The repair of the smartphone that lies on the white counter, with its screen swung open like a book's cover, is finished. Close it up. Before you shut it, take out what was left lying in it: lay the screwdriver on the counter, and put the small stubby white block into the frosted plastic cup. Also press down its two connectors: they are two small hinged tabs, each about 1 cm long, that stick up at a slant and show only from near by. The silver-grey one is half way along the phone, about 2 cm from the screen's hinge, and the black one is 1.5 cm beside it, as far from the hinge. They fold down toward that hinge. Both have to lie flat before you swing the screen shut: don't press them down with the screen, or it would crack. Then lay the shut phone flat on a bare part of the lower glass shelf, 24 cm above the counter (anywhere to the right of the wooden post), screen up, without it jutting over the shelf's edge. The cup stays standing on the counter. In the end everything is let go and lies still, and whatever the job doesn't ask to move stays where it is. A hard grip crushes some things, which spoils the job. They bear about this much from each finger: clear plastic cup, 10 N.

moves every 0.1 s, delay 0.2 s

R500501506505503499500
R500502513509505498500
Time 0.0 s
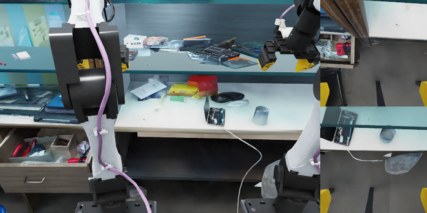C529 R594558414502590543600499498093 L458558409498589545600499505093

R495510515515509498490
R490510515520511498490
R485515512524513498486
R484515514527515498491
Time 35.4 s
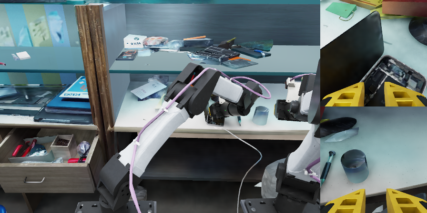C529 R612600425520548586598499478018 L557622460468549581592496539017

L502499499
L502499499
L502500499
L502499499
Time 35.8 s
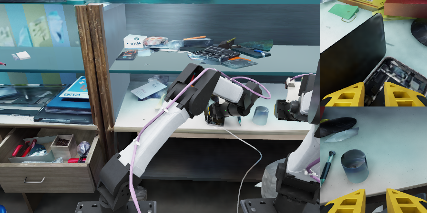C529 R612600425520548586598499478018 L556621460466548581592497540017

hold
L501503500501501498495
L500506500501500497495
L498513500501500497494
L498518500501501498495
L496524499500501499495
L494525499499501500495
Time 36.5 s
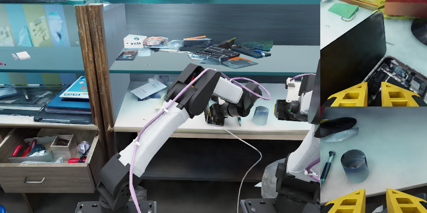C529 R612600425520548586598499478018 L556623459467548581592496540008

L496522499
L497521498497502500500
L497520498496502500500
L498520498496502500500
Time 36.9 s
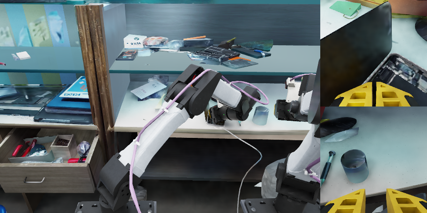C529 R612600425520548586598499478018 L555625459466545582591494541000

L497520498496502500506
L498520498496502500500
L498519498495502501500
L498519497494503501500
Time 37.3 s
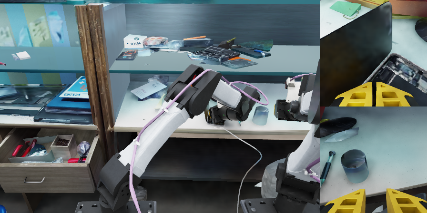C529 R612600425520548586598499478018 L555625460466544583591493541000

L497518497494503502500
L497517497494502502500
L498517497494502501500
L498519496493502501500
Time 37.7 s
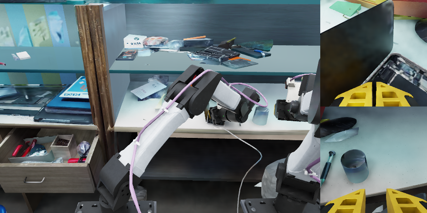C529 R612600425520548586598499478018 L555625460466543584591492541000

L497519496493502501500
L497519496494502501500
L497512495494502503500
L496505495494501504500
L498493495495501505500
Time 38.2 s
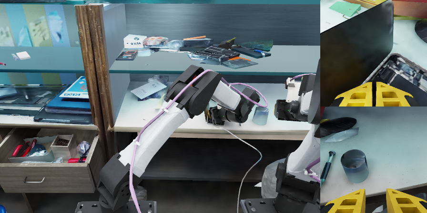C529 R612600425520548586598499478018 L555625460466543584591492541000

L500480496496501505500
L503474496497501504500
L505468498500501502500
L506469499
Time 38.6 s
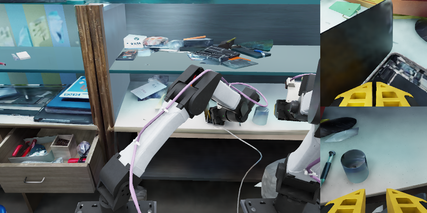C529 R612600425520548586598499478018 L555625460466544583591494540000

L506469500503500500500
L506469500504500500514
L506469500504500499514
L506469500505499499510
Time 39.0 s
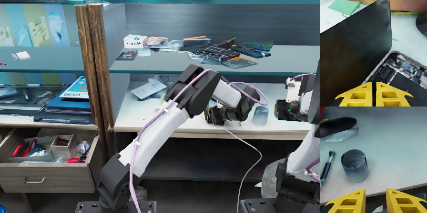C529 R612600425520548586598499478018 L555625459466546582592498539002

L505469500505499499500
L505469501505499498500
L504470503506498497500
L505471504507498496500
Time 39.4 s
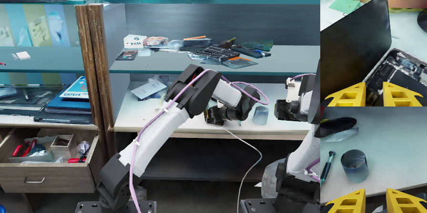C529 R612600425520548586598499478018 L555625459465548581592501539014

L504474503507498496500
L502479502506499498500
L502483501505499498500
L501490501504499499500
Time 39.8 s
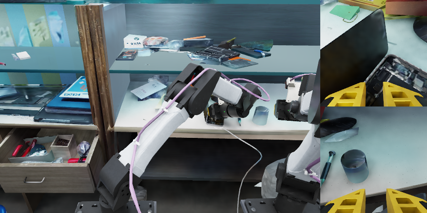C529 R612600425520548586598499478018 L555621460466547582592499539014

L501497501
L501502501
L501503501
L501504501
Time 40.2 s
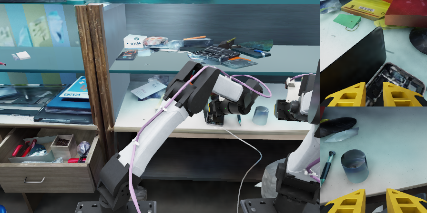C529 R612600425520548586598499478018 L556617460465544583592497540014

L501504500
L500505499
L500505499
L500505499
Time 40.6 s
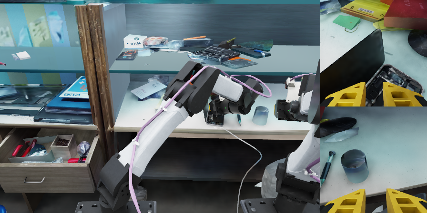C529 R612600425520548586598499478018 L556617460465543583591496540014

L499505499
L499505499
L500512503496501500495
L501519506494501499495
L501522510494501499495
L501527513493501499495
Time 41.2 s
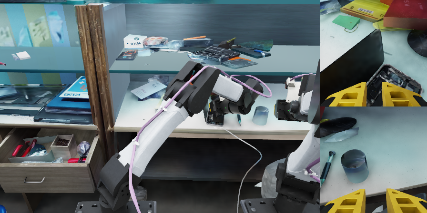C529 R612600425520548586598499478018 L556617460466543584591495540010

L499531508492501500495
L496532505492501502500
L493531505493501501500
L493531506494501500500
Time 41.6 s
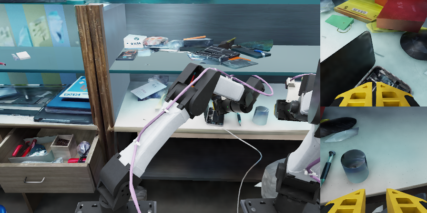C529 R612600425520548586598499478018 L559617462468543584592492539000

L492535506494501500506
L491540505494500501500
L490544503493500502500
L489546502493501503500
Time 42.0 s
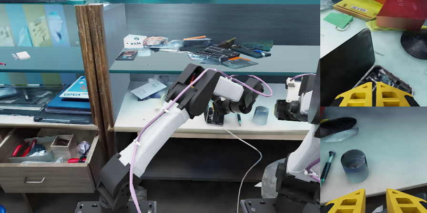C529 R612600425520548586598499478018 L559618463468544584592491539000

L489542501493501503500
L490536502493501502500
L492530503494501502500
L493528503494501502500
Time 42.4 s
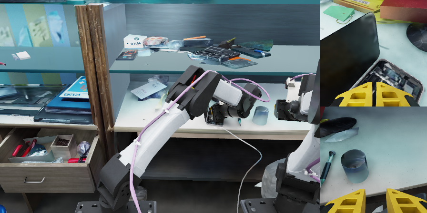C529 R612600425520548586598499478018 L558623462468544584592493539000

L492528503494501502500
L492529503494501502500
L492526502494500502500
L495520501495500502500
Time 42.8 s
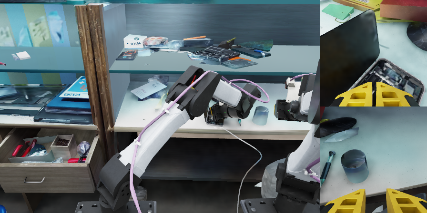C529 R612600425520548586598499478018 L558624463468545583592492539000

L496519499495501502500
L496519499495501502500
L496520498495501502500
L495521497495501502500
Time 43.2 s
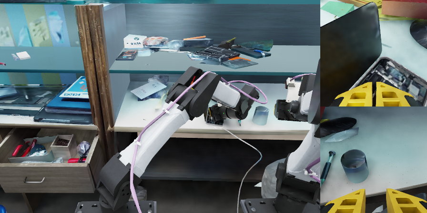C529 R612600425520548586598499478018 L557625464468545583591492540000

L496521496495501502500
L496520496495501503500
L495514494495501505500
L494507494495500506500
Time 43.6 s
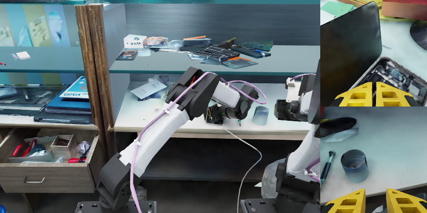C529 R612600425520548586598499478018 L557625464468545584591491540000

L497494494496500507500
L499482495498500507500
L502476496499501505500
L504470497501501503500
L505470497
L505470498503500500500
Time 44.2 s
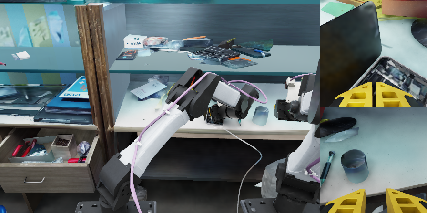C529 R612600425520548586598499478018 L557625464467546583592495539000

L506470499504500499514
L506470499504500499514
L506470499505499499510
L506470499505499499500
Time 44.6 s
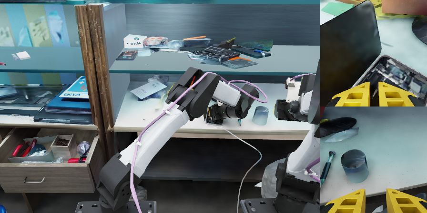C529 R612600425520548586598499478018 L556625464467547582592498539009

L506471500505499499500
L505474500506499498500
L502478500505499498500
L501481500505499499500
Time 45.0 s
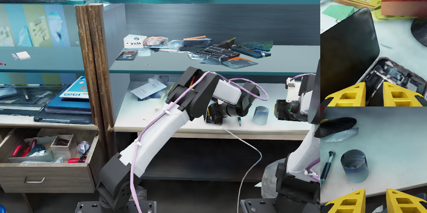C529 R612600425520548586598499478018 L557623464466547582592499539014

L502482500504499499500
L502483500504499498500
L503484500503500498500
L503488500502500498500
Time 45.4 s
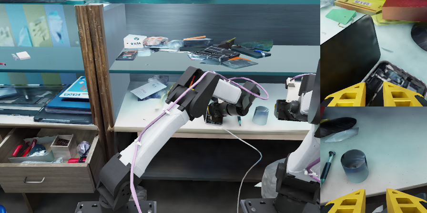C529 R612600425520548586598499478018 L556622464465546582592499540014

L502493500
hold
L501503500
L501503500
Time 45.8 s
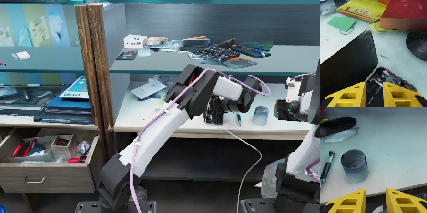C529 R612600425520548586598499478018 L557618464465544583592496540014

L501503500
L501504500
L500504500
L500505500
L500505500
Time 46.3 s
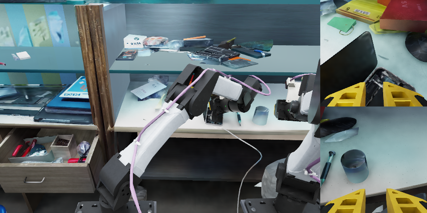C529 R612600425520548586598499478018 L557617464466543583592496540014

L500505500
L500505499
L499506499
L499506499
L503503499501503498500
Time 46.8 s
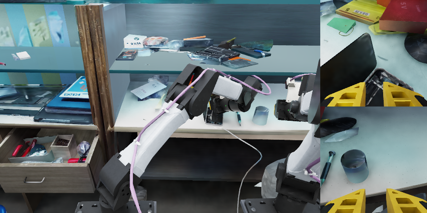C529 R612600425520548586598499478018 L557617464466543583592496540014

L506500498503505497500
L506497491504509495500
L508486487506512494500
L510473480508516491500
L514464478510519488500
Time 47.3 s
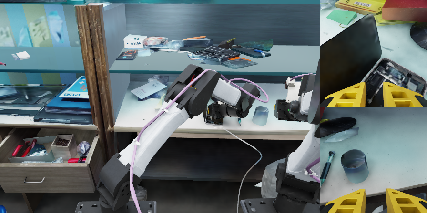C529 R612600425520548586598499478018 L555623461467544584593499537014

L513466470509522488507
L512470466509524489507
L512475460508528488508
L513476457508532487505
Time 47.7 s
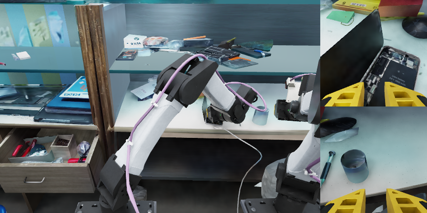C529 R612600425520548586598499478018 L554619451482542589597495522019

L504475466507535484513
L495473476506536480511
L485476494504531480515
L474480510502524482510
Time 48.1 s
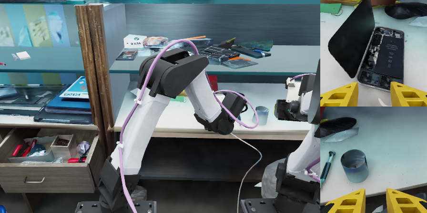C529 R612600425520548586598499478018 L551619436509543590599490495033

L485484527502515487506
L498488533503509493500
L513486533505507494500
L517487534505505495500
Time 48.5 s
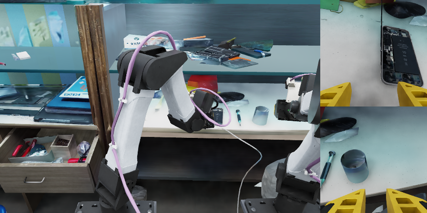C529 R612600425520548586598499478018 L539619440525544586596478483045

L511495522503505497500
L503500512502504498500
L501503505501504499500
L502503503501504499500
